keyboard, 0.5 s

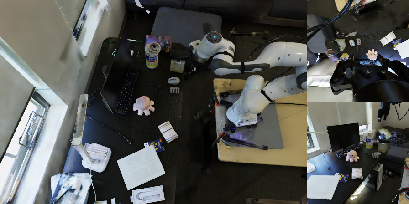R 224 1079 755, -16 98 16, -28 11 -96, 88. Camera 1514, -1 90 44, 100 1 0

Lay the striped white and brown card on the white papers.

> a14 f50 s55 i7 q3 l8 x16
